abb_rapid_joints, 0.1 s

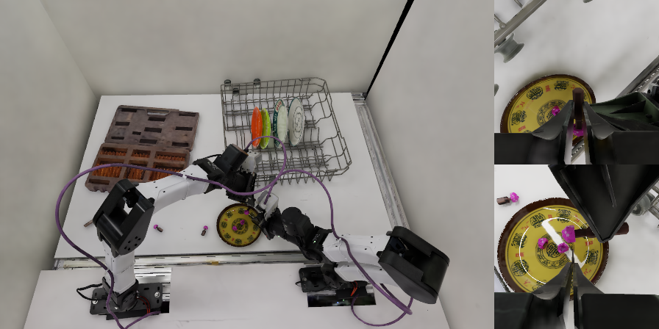R joints 49 61 5 33 1 0, 191 -88 62, 61 69 -40, 75 -66 0, 2. L joints -49 111 80 -27 19 -24, 243 -79 91, 8 -59 -80, -53 -71 47, 11. Camera -166 -9 984, 52 -7 -85, -10 -99 2
T_ROB_R: MoveAbsJ [49.1,61.5,5.0,32.8,0.6,0.3], vmax, fine, tool0;
T_ROB_R: g_MoveTo 2.3;
T_ROB_L: MoveAbsJ [-49.0,111.4,79.7,-26.9,19.5,-23.9], vmax, fine, tool0;
T_ROB_L: g_MoveTo 11.1;

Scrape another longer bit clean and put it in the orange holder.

T_ROB_R: MoveAbsJ [49.7,62.6,6.5,31.2,0.7,0.3], vmax, fine, tool0;
T_ROB_R: g_MoveTo 0.0;
T_ROB_L: MoveAbsJ [-49.3,111.6,76.6,-25.0,19.3,-24.9], vmax, fine, tool0;
T_ROB_L: g_MoveTo 0.0;
